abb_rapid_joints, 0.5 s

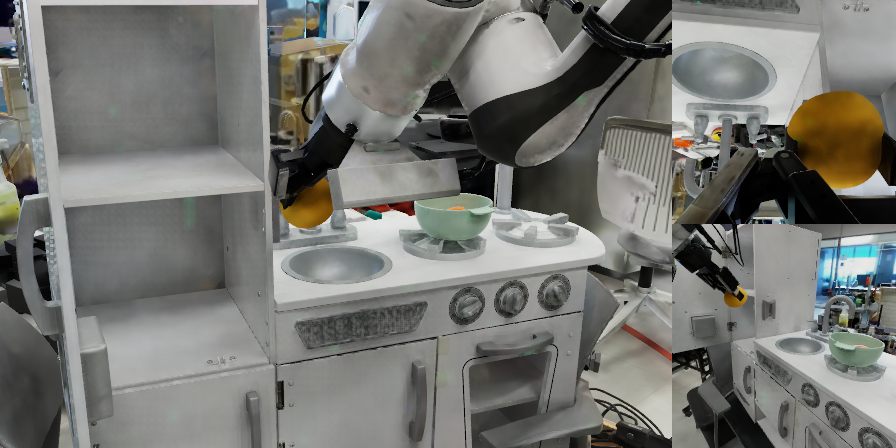R joints 20 9 -10 -126 -75 168 90, 652 142 157, 71 -11 -70, 16 99 1, 53. Camera -6 618 376, 75 -59 -30, -62 -79 0
MoveAbsJ [19.7,8.6,-9.7,-126.0,-74.7,167.7,90.4], vmax, fine, tool0;
g_MoveTo 53.2;

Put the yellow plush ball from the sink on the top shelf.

MoveAbsJ [26.4,9.2,-7.9,-120.5,-89.1,159.2,107.7], vmax, fine, tool0;
g_MoveTo 13.8;
